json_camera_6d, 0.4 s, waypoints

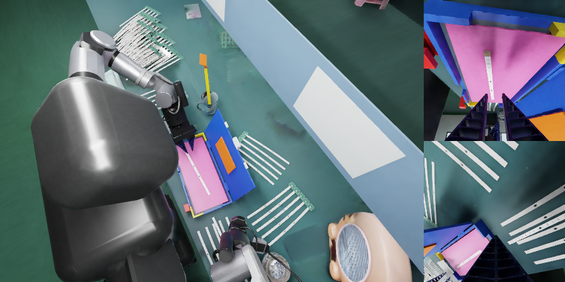R 85 324 816, 14 2 99, -31 95 3, 0. L -104 42 962, 24 78 58, 87 -43 23, 24. Camera 969, 0 -42 -91
{"right": {"position": [0.085, 0.324, 0.816], "rotation": [0.939, 0.312, -0.144, -0.312, 0.950, 0.026], "gripper": 0.000}, "left": {"position": [-0.104, 0.042, 0.962], "rotation": [-0.424, -0.451, 0.785, 0.874, -0.430, 0.225], "gripper": 0.024}}

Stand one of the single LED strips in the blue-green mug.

{"right": {"position": [0.085, 0.324, 0.816], "rotation": [0.939, 0.312, -0.143, -0.311, 0.950, 0.025], "gripper": 0.000}, "left": {"position": [-0.117, 0.050, 0.975], "rotation": [-0.419, -0.445, 0.791, 0.872, -0.441, 0.214], "gripper": 0.023}}
